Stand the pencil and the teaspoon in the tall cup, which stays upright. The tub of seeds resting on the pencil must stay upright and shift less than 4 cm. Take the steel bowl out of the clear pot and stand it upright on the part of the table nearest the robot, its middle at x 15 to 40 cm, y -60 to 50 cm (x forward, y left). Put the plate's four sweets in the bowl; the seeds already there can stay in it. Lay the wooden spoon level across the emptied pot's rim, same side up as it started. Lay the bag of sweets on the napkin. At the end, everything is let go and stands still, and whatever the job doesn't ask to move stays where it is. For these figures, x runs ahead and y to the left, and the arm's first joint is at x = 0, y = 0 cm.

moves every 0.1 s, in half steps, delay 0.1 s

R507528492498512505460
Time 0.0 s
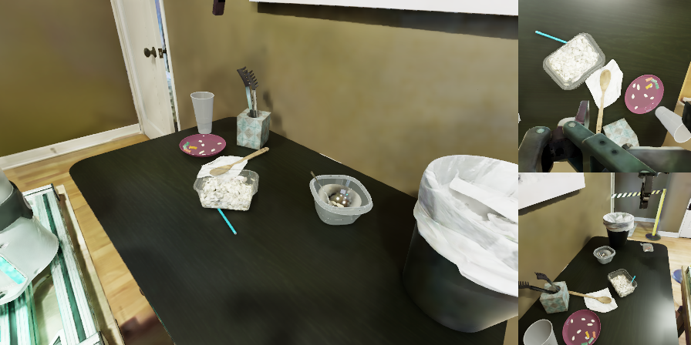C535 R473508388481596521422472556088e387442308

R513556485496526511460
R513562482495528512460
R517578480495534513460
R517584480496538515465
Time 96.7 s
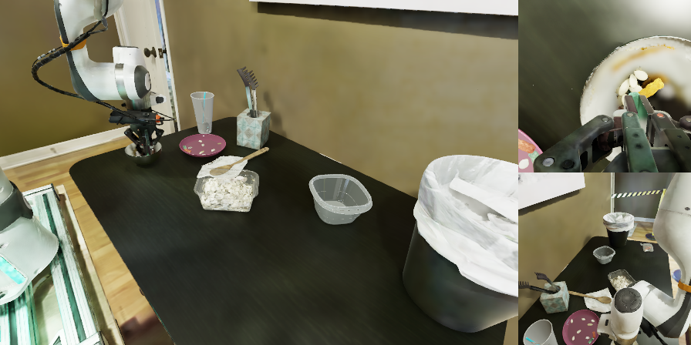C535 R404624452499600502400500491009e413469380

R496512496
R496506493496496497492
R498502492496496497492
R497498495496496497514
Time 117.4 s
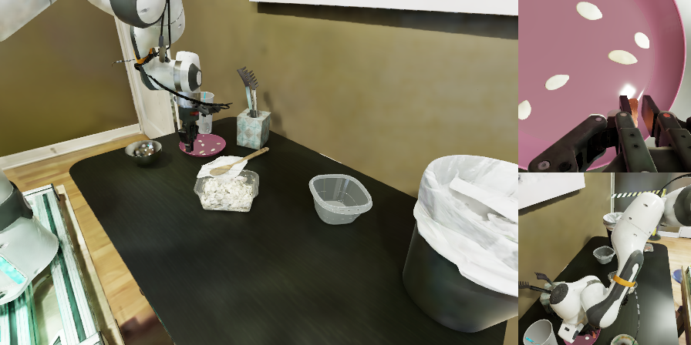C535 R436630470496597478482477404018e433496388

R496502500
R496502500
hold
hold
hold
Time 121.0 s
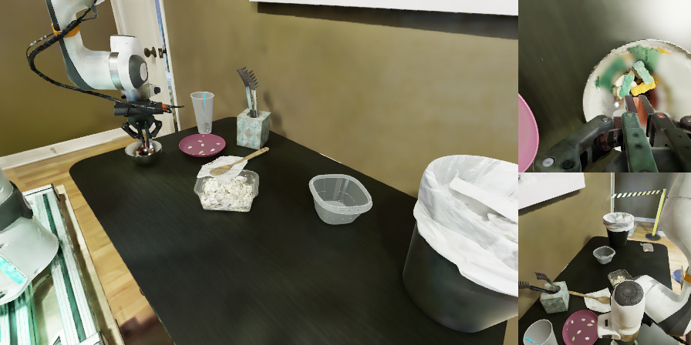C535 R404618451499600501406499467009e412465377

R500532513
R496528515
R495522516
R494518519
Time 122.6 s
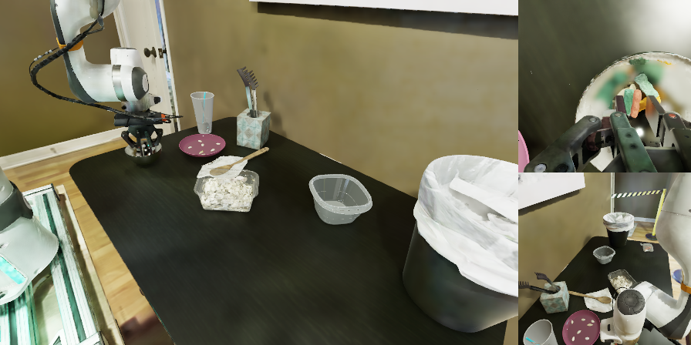C535 R404625450500600501405500468026e411469381

hold
hold
hold
hold
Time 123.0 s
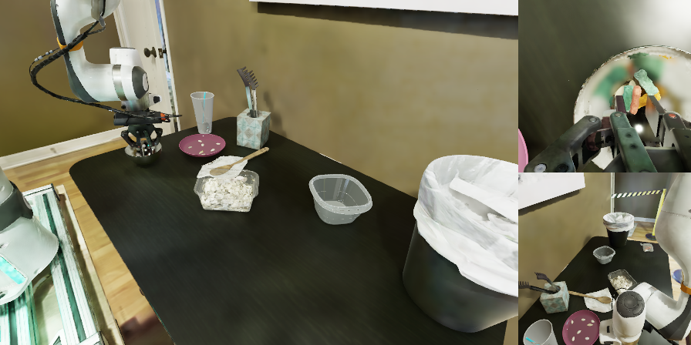C535 R403625451501600501405501468026e411469381

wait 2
R503454501500508500500
R503408501500514500500
R530400503500524500515
R559404502500530500515
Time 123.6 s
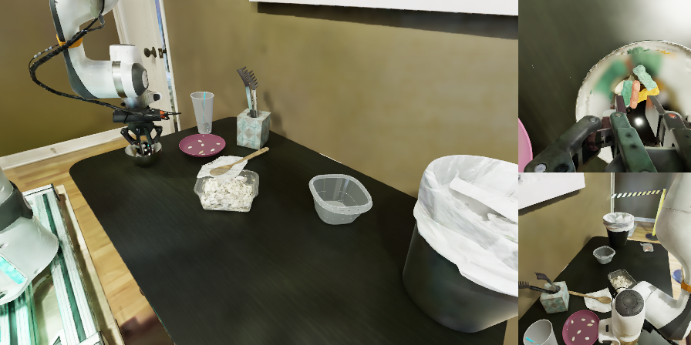C535 R403623451500600501405501470026e412468380

R570426497500530500511
R580456494499530503500
R581478496499530503500
R585490500497530504500
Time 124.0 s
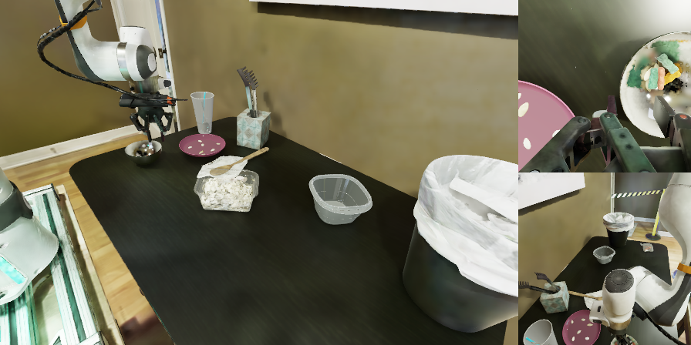C535 R413611454502600501401502484040e413462373

R559494502499522503500
R560496508499520503500
R564500513500522504500
R577504515500526504500
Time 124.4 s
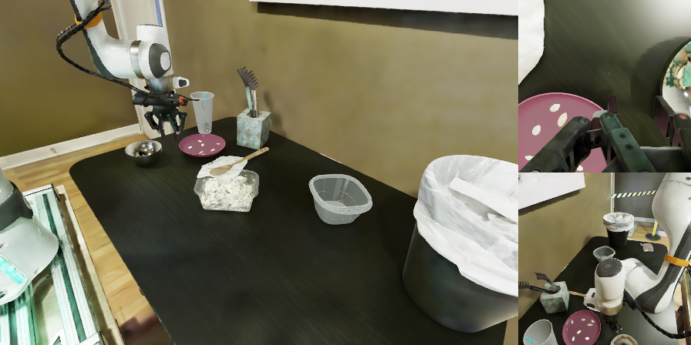C535 R427610454502600501400502497040e417463372

R561506515500520504500
R565506515500522504500
R566506516500524504500
R579506519500526504500
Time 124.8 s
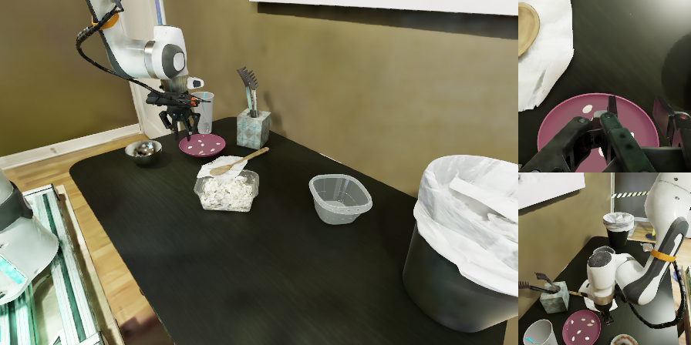C535 R438610456502600501400502507040e420464373

R559506515500520504500
R564506517500522504500
R567506518500524504500
R580506521500526504500
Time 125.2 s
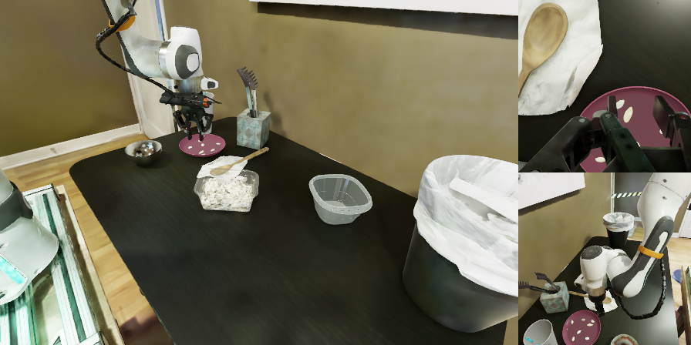C535 R449610457502600500402502518040e424467373

R560506517500520504500
R563508518500520504500
R567508518500524504500
R578508522500526504500
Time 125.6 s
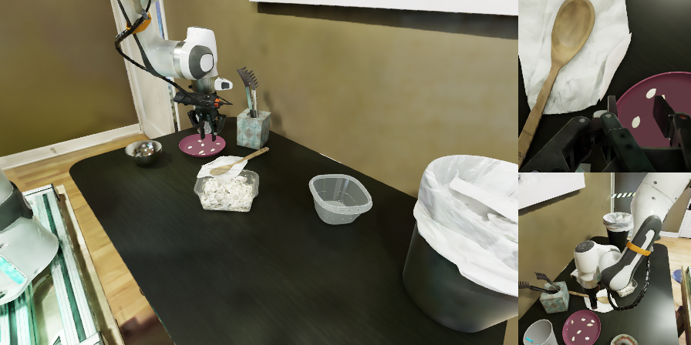C535 R460610459502600500404502529040e427470375

R561506519502520504500
R563508520502520504500
R569508522502524504500
R580508523500526504500
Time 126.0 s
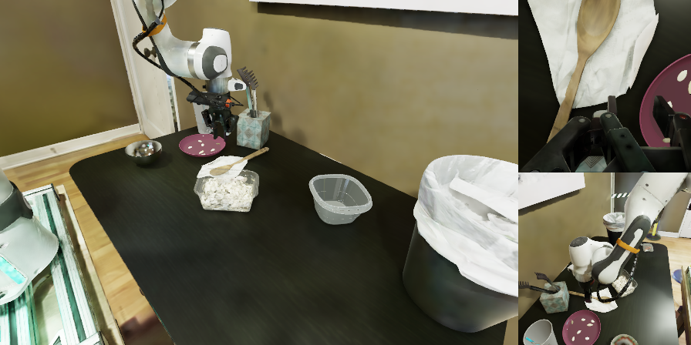C535 R470610461502600500407502537040e430473376

R562508521500520504500
R564508522503520505500
R570510524503522505500
R580510525502526504500
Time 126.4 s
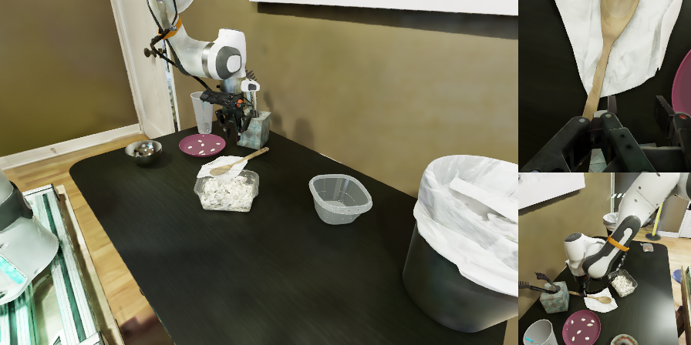C535 R483610462502600499412502548040e434478377

R563508523502520504500
R558526527504522503500
R555544531506528504500
R551552531505528502500
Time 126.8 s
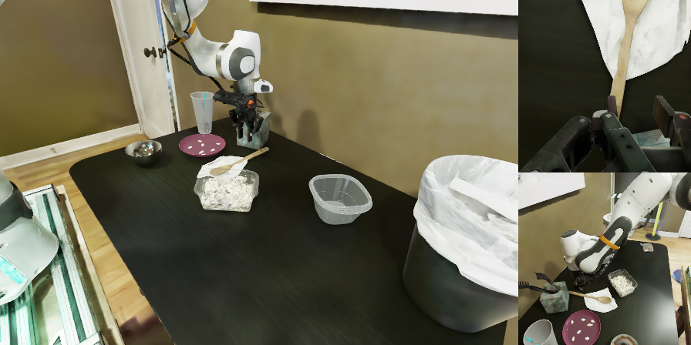C535 R494611464503600500419503558040e438484379

R537570526505520502500
R520576522504514503500
R507570519504510503500
R503560519505506502500
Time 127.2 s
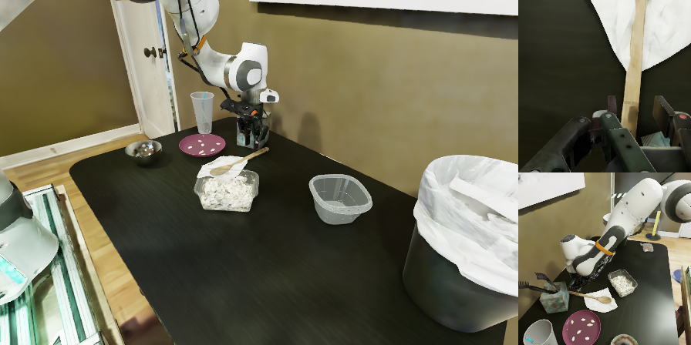C535 R499620466503600500425502566040e440493382

R503550519507504501500
R503540519507502501500
R503534519506502499500
R504530516506502499500
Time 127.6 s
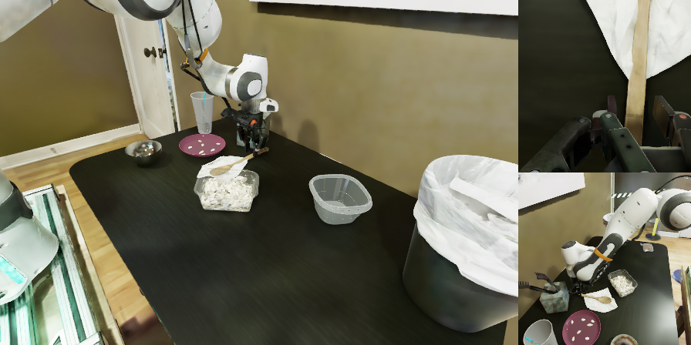C535 R499627466502600499426502567040e441498383

R504528516506500499500
R503524514
R498516510503500501500
R496510504
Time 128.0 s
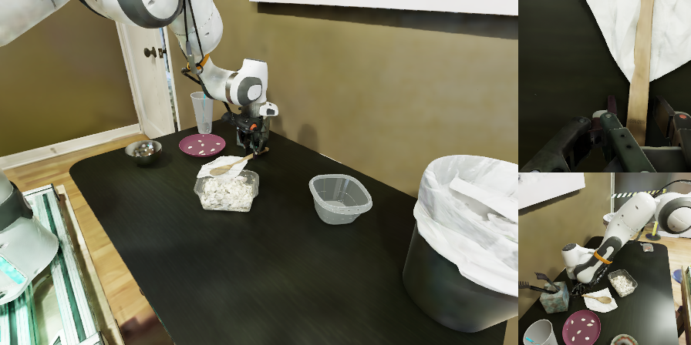C535 R499630466502600499426502567040e442501384

R495506503501500502500
R495504503
R495504503
R495504503
R495504503
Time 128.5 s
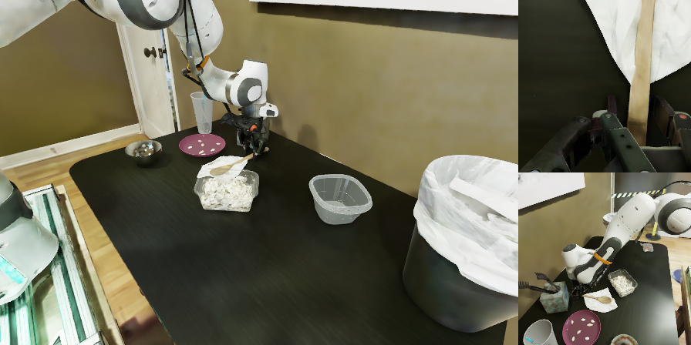C535 R499631466502600499426502567040e442502384

R495504503
R495502503
R497502504
hold
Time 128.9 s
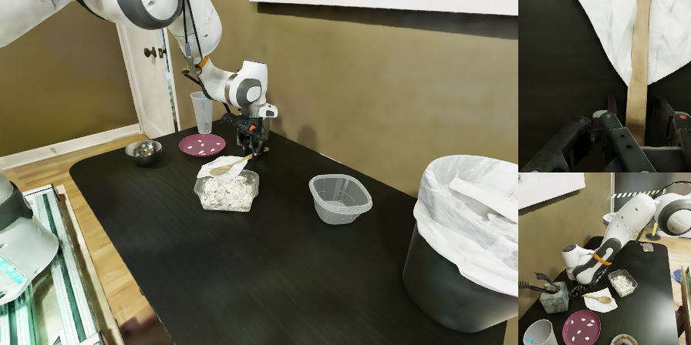C535 R498631466501600499427501568040e441502384

hold
hold
hold
hold
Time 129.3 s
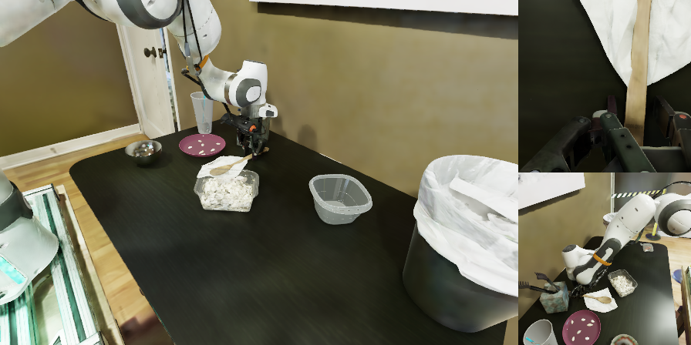C535 R498631466501600499426501567040e441502385

hold
hold
R501500502501500502460
R500500500501500502460
R500500500501500502464
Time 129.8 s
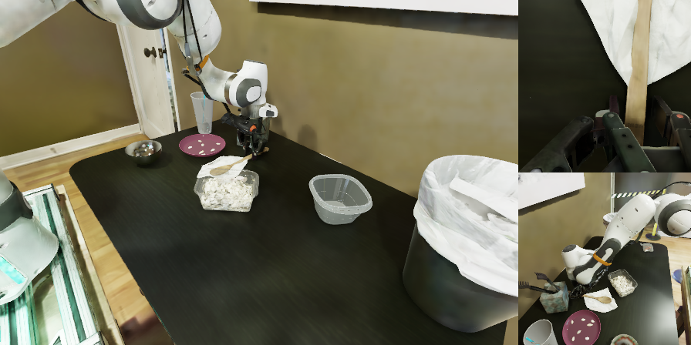C535 R498631466501600500426501567036e441502385

R500500500501500502475
R500500500500502500481
R500500500500502500481
R499470498500500500481
R499440498
R500398496500508500490
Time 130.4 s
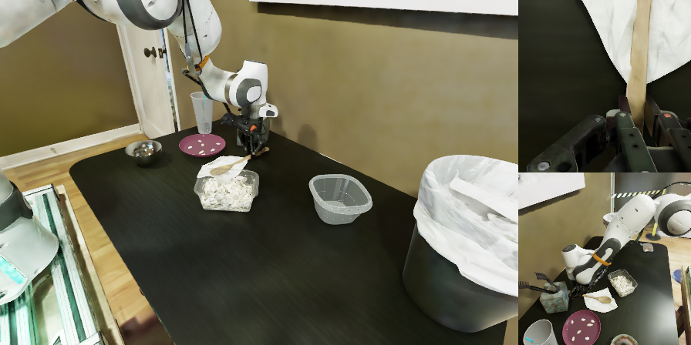C535 R499631467501600500426501567019e441501384

R497364490499516503490
R519358457497524504490
R540368422495530503490
R551402401495528503490
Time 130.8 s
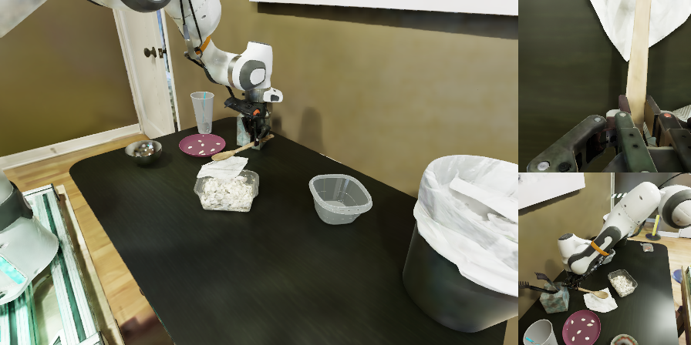C535 R503615469501600502430499571019e441495382

R552432394495526503490
R545454397495524503490
R524468421495518503490
R520468428495516503490
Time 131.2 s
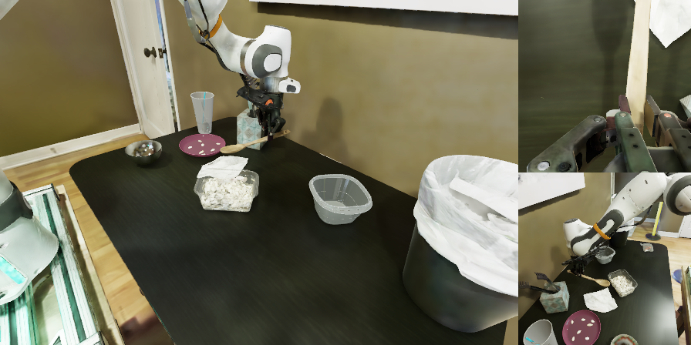C535 R515605457501600502438499579019e443487376

R523464429495518503490
R532458424495518503490
R523460433496516502490
R528460430496516502490
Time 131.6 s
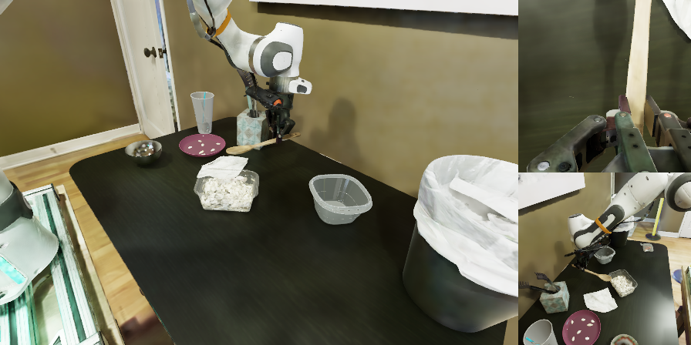C535 R522603449501600501444500583019e445485373

R529462428496518502490
R536462420496518502490
R524468432497516504490
R526470431497516504490
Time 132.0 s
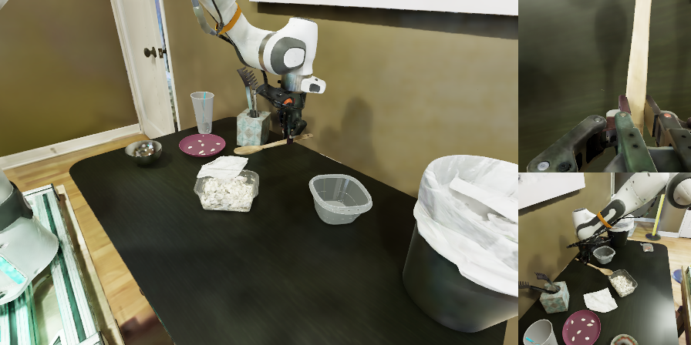C535 R529599442502600501449500586019e447483370

R531470431497516504490
R539470425497518504490
R530472438497514504490
R535474440497514504490
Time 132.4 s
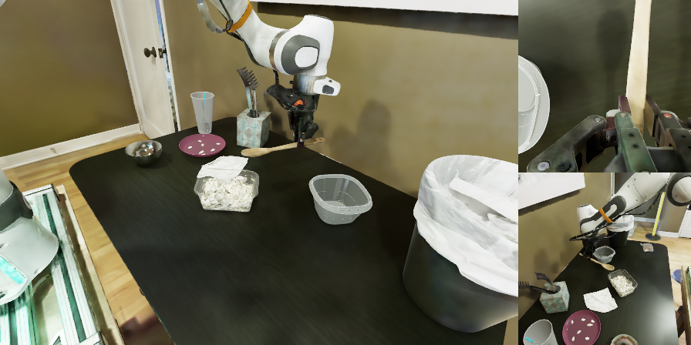C535 R538597431502600501457500590019e449482366

R540476440496514502490
R548476434496516502490
R539482447496512502490
R544488445497514504490
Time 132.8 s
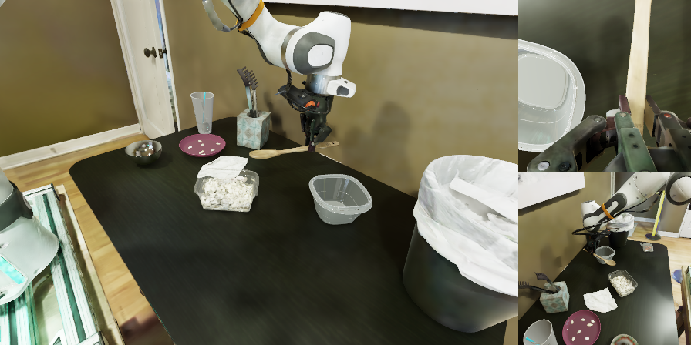C535 R546595422502600500463500593019e452482363

R549494445499514503490
R559498439499516503490
R548500449498512501490
R551502450498512501490
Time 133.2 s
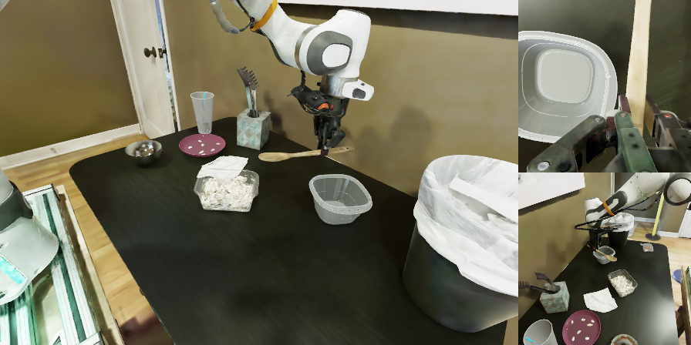C535 R553593413501600501470500595019e455484361

R555502448497514504490
R561502443497514504490
R550502453498512501490
R555514453498514501490
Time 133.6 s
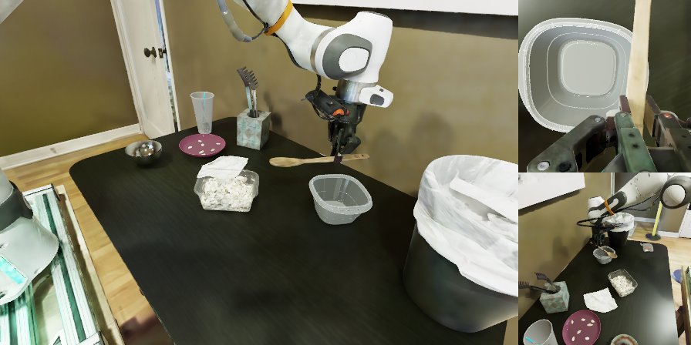C535 R562594405501600500476500597019e458488358

R555524453498516501490
R563530451498518501490
R552526461497516499490
R540538473499512498490
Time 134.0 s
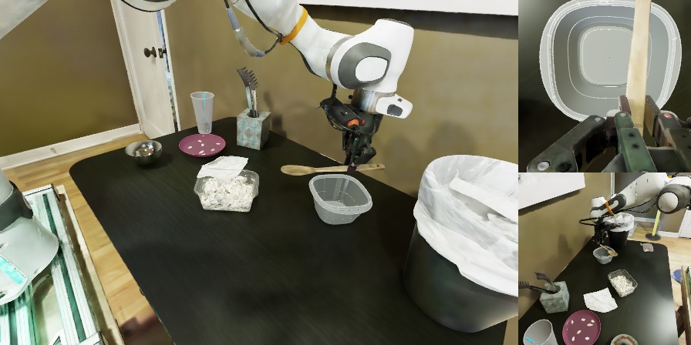C535 R570597397501600501482499598019e463494356

R527544487499508498490
R518546496499506498490
R518542500
R518536500
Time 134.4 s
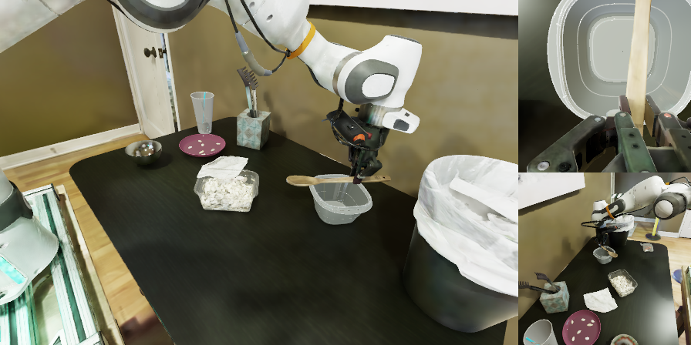C535 R573603394501600501485499599019e465500354

R520528499500504496490
R520522499500504496490
R519518497500504496490
R517514498500504496490
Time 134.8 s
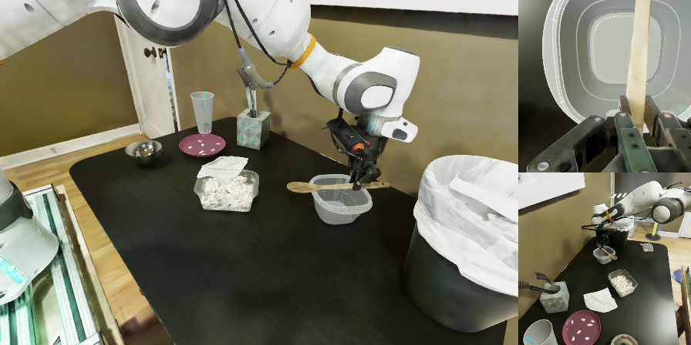C535 R574608394501600501485499599019e467505354

R508508498499504498490
R500504496498504501490
R496500496
R496500496
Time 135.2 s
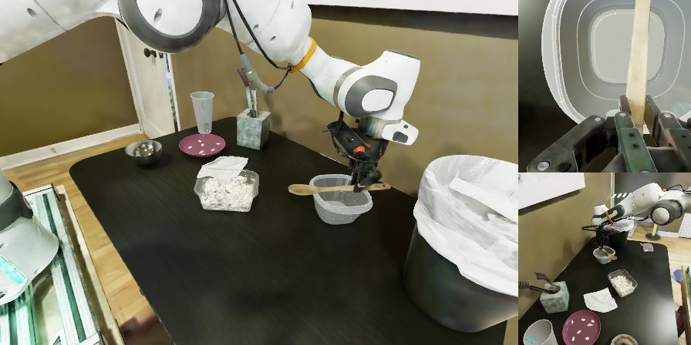C535 R575610393501600501485499599019e467507354

R496500496
R496500496
R496500496
R496500496
R496500496
R496500496
R496502496
R496500496
R496500496
R496500496
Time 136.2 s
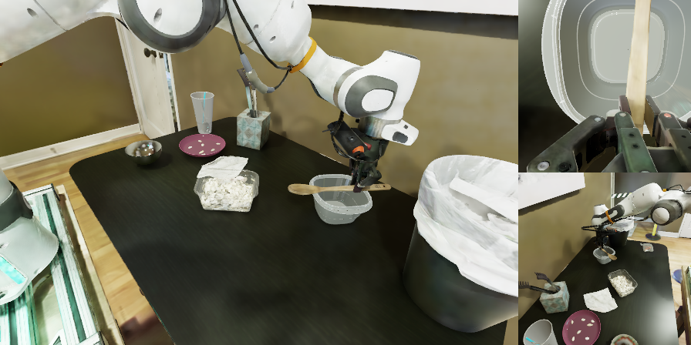C535 R575610393501600501487500599019e467507354

R495500498
R495500498
R496500500
R496500500
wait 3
R497500499498500501522
R497500499498500501522
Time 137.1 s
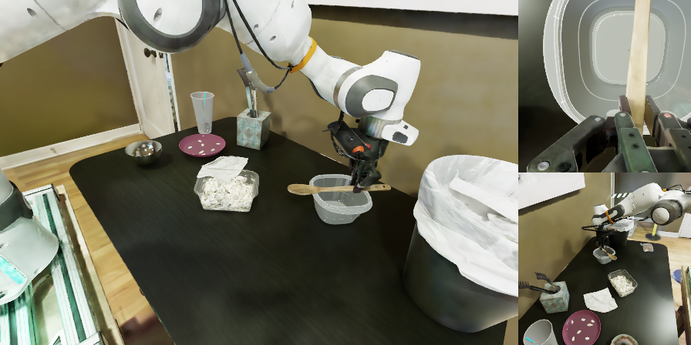C535 R575610393501600500487500599019e467507354

R498500501498500501521
R505498502499500498512
R508496503
R509496500
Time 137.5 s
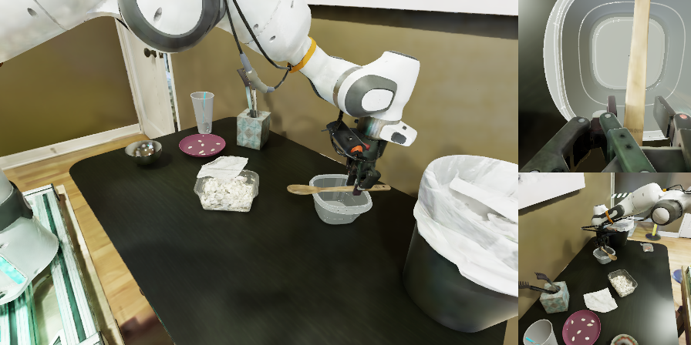C535 R573610393499600500487500599041e467507354

R509498500
R509498500
R508498503
R508498503
R505498502
R505500502
R504502500
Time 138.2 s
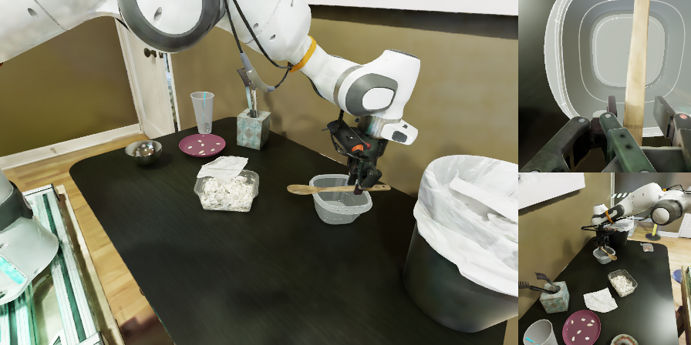C535 R574609393500600499487500599041e467507354

R503504501
R503504501
R503504501
R503504501
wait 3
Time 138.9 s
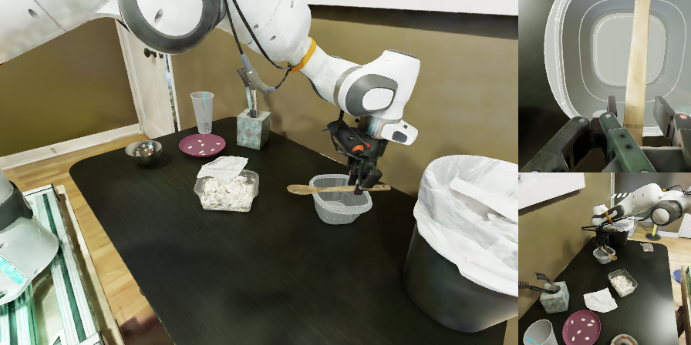C535 R574610393500600499487501599041e467507354

hold
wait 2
R500466500
R500432500
R489402487500508500540
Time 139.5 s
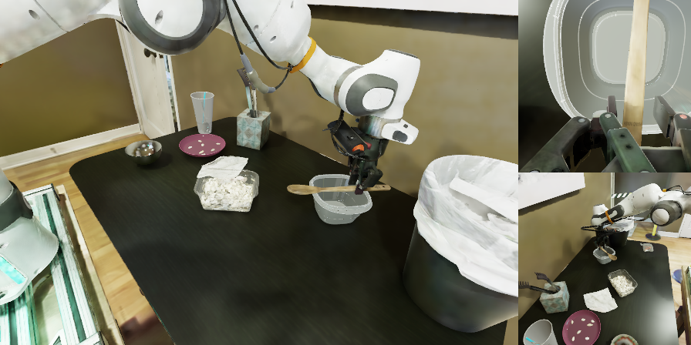C535 R575609393501600499487501599041e467507354

R476378474499514503540
R447406448498518505540
R420442428498518510534
R400476416498518510525
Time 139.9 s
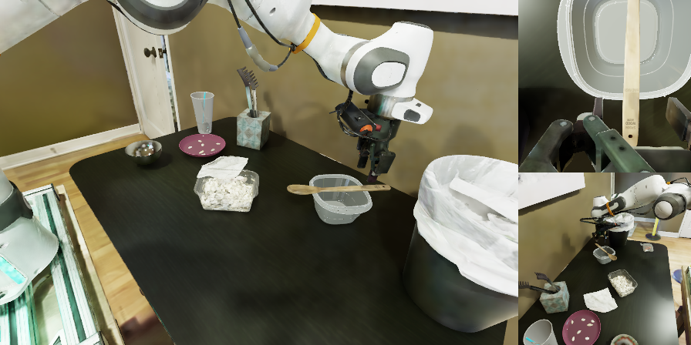C535 R578596391504600500493500600068e465499353

R396496411500518509515
R391502411501518506505
R391500416503518505500
R394496416504518504500
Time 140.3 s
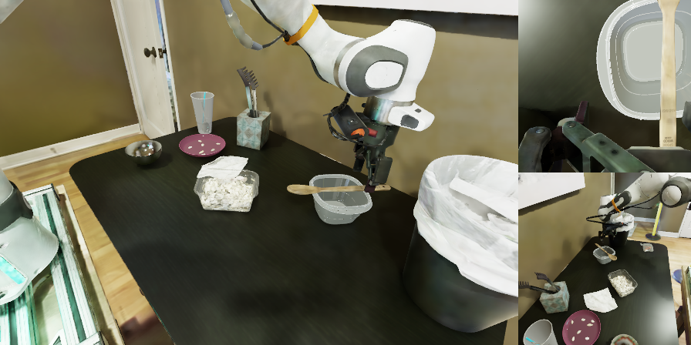C535 R571596380502600498500502600088e462488351

R397494415504520504500
R403492416506520504500
R413494414506520504500
R419496413506520504500
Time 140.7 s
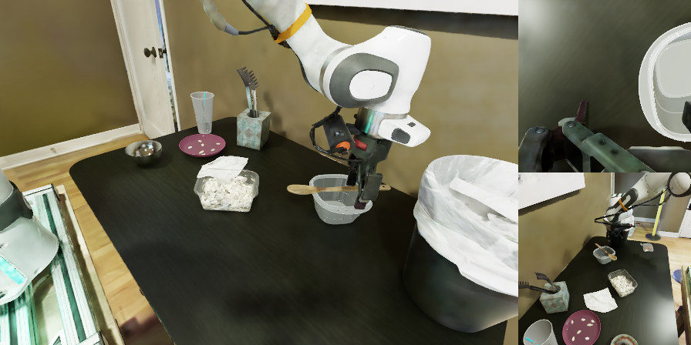C535 R561598365501600496510503599088e457477347

R428496413508520503500
R439498412507520501500
R448498409507520501500
R456498410509518500500
